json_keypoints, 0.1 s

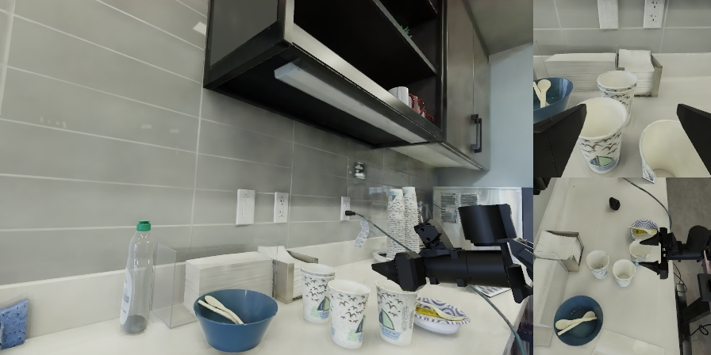R 391 -3 167, 98 -3 -20, -3 -100 -1, 84. Camera 151 564 295, 75 -66 8, -66 -75 6
{"arm": {"points": [273.1, 0.7, 190.9, 392.3, 49.2, 167.9, 389.1, -54.7, 167.1]}}

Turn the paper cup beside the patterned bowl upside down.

{"arm": {"points": [232.5, -16.5, 167.0, 355.7, 26.3, 152.2, 346.7, -79.2, 151.3]}}
